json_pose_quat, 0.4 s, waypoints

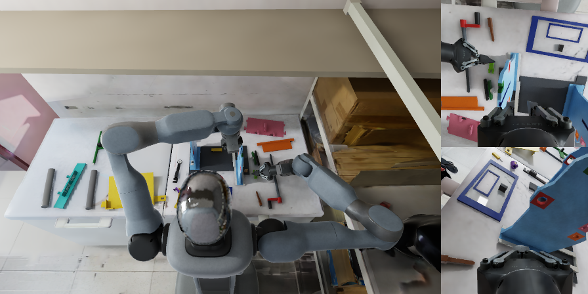R 386 -199 97, 22 67 -71, 88 18 44, 0. L 415 -89 284, 24 -8 -97, -9 99 -10, 24. Camera -174 -43 1177, 56 1 -83, 1 -100 -1
{"right": {"position": [0.386, -0.199, 0.097], "rotation": [0.107, -0.526, -0.761, -0.364], "gripper": 0.000}, "left": {"position": [0.415, -0.089, 0.284], "rotation": [0.116, -0.052, 0.991, -0.046], "gripper": 0.024}}

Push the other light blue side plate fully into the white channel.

{"right": {"position": [0.350, -0.173, 0.056], "rotation": [0.140, -0.542, -0.755, -0.343]}, "left": {"position": [0.412, -0.025, 0.263], "rotation": [0.086, -0.111, 0.986, -0.087], "gripper": 0.026}}
